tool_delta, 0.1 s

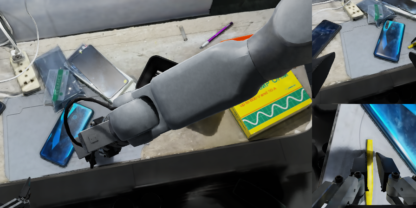R -155 941 233, -41 91 6, -41 -24 88, 15. L -311 808 132, 6 58 81, 100 1 -9, 98. Camera 956, 0 94 34, 100 0 0

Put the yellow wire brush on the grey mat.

R508509470499499503499
